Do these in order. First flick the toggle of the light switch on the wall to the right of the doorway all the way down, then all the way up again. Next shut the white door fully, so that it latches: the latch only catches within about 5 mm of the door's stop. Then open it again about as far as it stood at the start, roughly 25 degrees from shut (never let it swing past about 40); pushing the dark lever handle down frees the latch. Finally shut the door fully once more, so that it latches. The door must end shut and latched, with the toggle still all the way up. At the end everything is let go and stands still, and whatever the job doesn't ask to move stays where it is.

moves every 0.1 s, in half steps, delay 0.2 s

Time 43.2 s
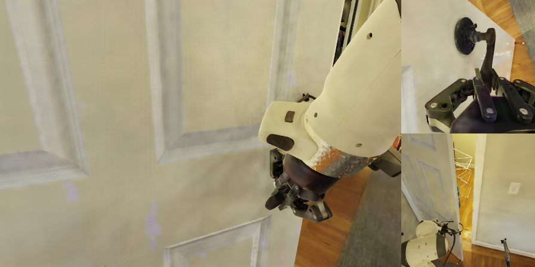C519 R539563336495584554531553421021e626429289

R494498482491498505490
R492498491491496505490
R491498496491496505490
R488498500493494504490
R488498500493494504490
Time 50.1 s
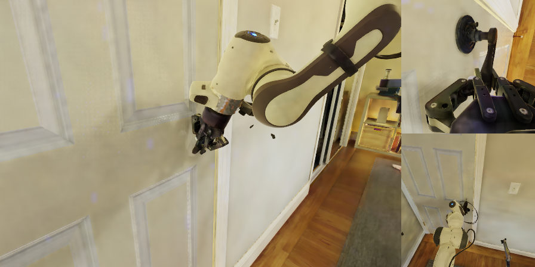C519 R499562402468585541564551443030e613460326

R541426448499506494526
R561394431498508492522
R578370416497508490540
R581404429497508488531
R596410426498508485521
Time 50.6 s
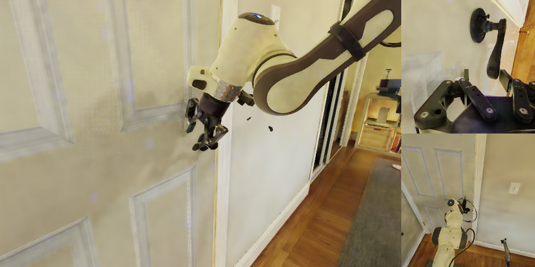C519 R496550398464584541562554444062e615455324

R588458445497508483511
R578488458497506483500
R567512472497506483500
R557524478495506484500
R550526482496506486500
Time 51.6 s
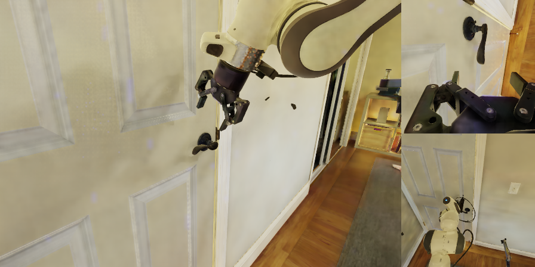C519 R507536388470586541564550442088e624440314

hold
R498502504
R494502506
R494502506
R494502506
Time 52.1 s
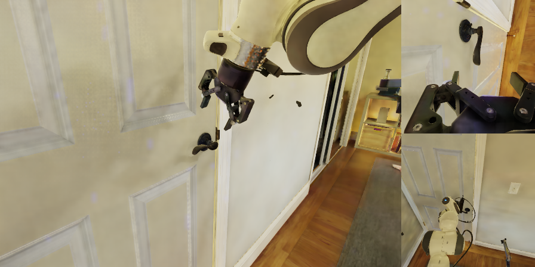C519 R509536387471586542564550441088e625439313

R493502504
R493502504
R492502502
R492500502
R492500502
R492500502
R492500502
R492500502
R493500504
R495500503
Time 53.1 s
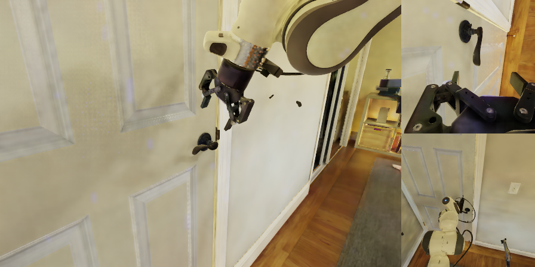C519 R509536387471586542563550441088e625439313

R497500502
hold
hold
hold
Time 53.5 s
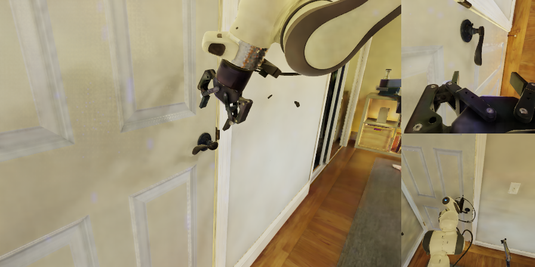C519 R508536388471586542563550441088e625439313

done
